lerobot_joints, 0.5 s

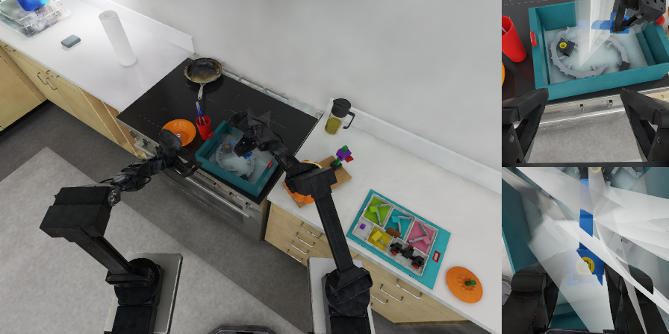R joints 27 54 -35 11 49 -27, 542 25 140, 25 30 -92, 75 -66 -1, 38. L joints 2 6 40 -92 34 123, 427 208 250, 61 -51 -60, -64 -77 0, 78. Camera -99 -23 1082, 51 2 -86, 5 -100 1
{"right_j1.pos": 27.0, "right_j2.pos": 54.1, "right_j3.pos": -35.1, "right_j4.pos": 11.4, "right_j5.pos": 49.1, "right_j6.pos": -26.9, "right_grip.pos": 49, "left_j1.pos": 2.4, "left_j2.pos": 6.5, "left_j3.pos": 40.0, "left_j4.pos": -92.5, "left_j5.pos": 33.8, "left_j6.pos": 123.4, "left_grip.pos": 100}

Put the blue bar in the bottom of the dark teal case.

{"right_j1.pos": 28.0, "right_j2.pos": 57.0, "right_j3.pos": -39.0, "right_j4.pos": 13.1, "right_j5.pos": 48.7, "right_j6.pos": -30.1, "right_grip.pos": 0, "left_j1.pos": 2.4, "left_j2.pos": 6.5, "left_j3.pos": 40.0, "left_j4.pos": -92.5, "left_j5.pos": 33.8, "left_j6.pos": 123.4, "left_grip.pos": 100}
